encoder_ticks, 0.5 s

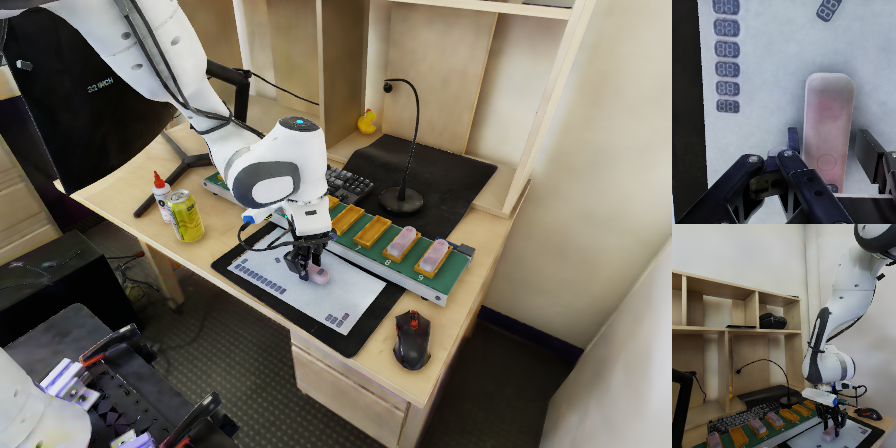R joints 16 30 -22 -130 25 156 59, 519 -80 20, -1 0 -100, 100 7 -1, 46. Camera 86 -468 632, 62 45 -64, 58 -81 -1
2228,2389,1800,574,2329,3818,2715,46

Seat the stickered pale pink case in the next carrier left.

2229,2373,1799,563,2328,3818,2716,46
